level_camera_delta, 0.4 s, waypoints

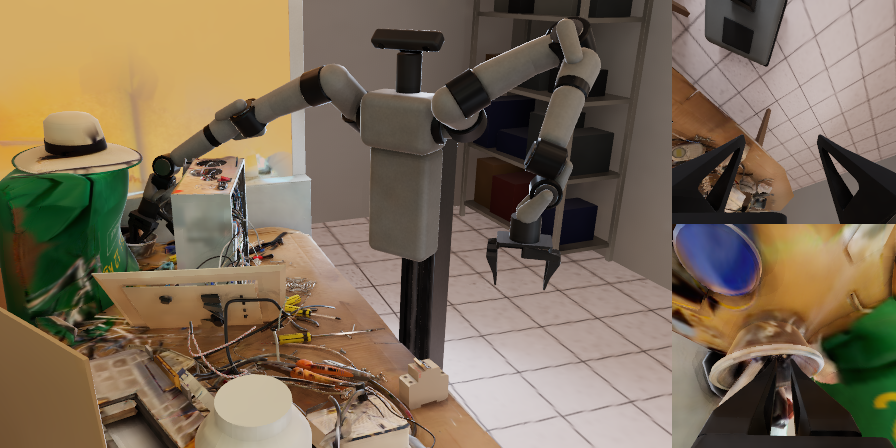R -567 678 1706, -42 90 -12, -10 -18 -98, 16. L 362 543 1160, 0 100 0, 97 0 -25, 89. Base. Camera 713, 0 34 94, 100 0 0

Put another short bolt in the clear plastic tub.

R505500502502499499501 L500500500500500500500
